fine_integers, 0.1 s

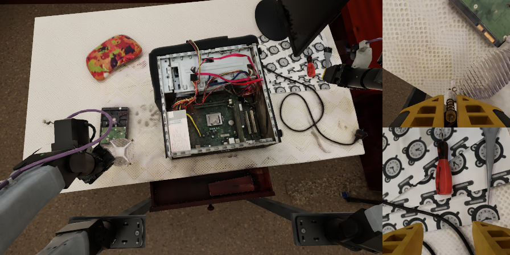R 483 -425 97, 54 12 -83, -9 -97 -20, 39. L 188 344 105, 9 7 -99, 69 -73 1, 7. Camera 150 78 706, 24 -1 -97, -1 -100 0
48310,-42485,9679,-28465,2152,-8211,3928,18808,34364,10478,-28847,-11489,-1652,668

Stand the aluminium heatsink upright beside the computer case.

48313,-42489,9697,-28461,2151,-8222,4044,17357,32928,10475,-27888,-12702,-2230,0
